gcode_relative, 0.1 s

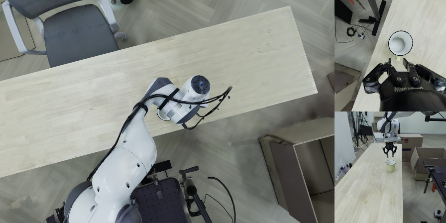R 491 -480 116, -8 19 -98, 94 33 -1, 44. Camera 441 -403 1097, 4 -2 -100, -30 -95 0

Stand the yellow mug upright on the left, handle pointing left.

G91 G1 X0.2 Y-0.1 Z0.4 A0.0 B0.0 C0.0 S44.3
